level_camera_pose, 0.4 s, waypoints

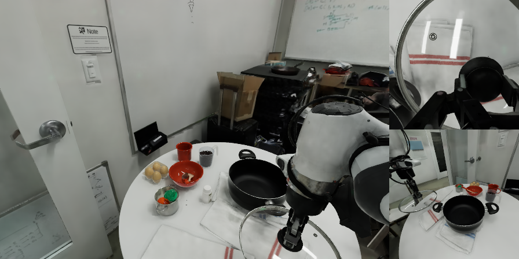R 246 451 297, 2 100 -1, -59 0 -81, 46. Camera 631, 0 46 89, 100 -1 0
R561613324502600499441500419046

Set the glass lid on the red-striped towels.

R558624316502600499439501421006
